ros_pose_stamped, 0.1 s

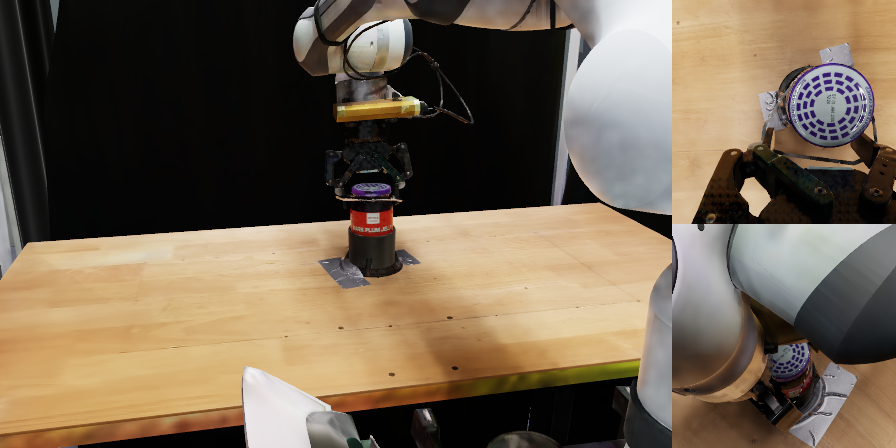R 710 104 92, -24 -6 -97, 1 100 -6, 83. Camera -320 298 435, 93 -12 -34, -13 -99 -1
pose: {position: {x: 0.7095, y: 0.1036, z: 0.0916}, orientation: {x: -0.006, y: -0.992, z: 0.031, w: 0.123}}
gripper: {position: 0.0833}

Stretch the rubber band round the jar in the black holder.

pose: {position: {x: 0.7020, y: 0.1077, z: 0.0955}, orientation: {x: -0.004, y: -0.996, z: 0.003, w: 0.085}}
